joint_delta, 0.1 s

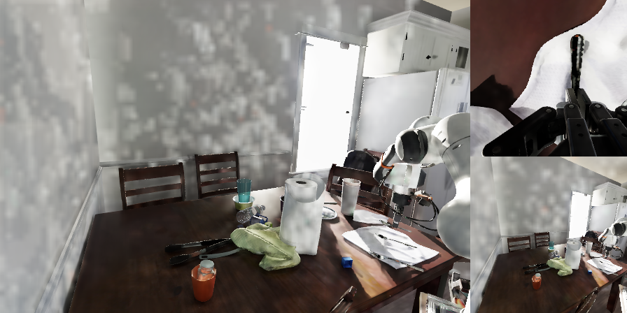R joints -64 56 -14 -76 19 131 -86, 192 -719 53, 2 -2 -100, -4 100 -2, 8. Camera 174 570 572, 61 -77 -20, -78 -62 3

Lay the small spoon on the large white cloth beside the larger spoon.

R486550504565491473484492
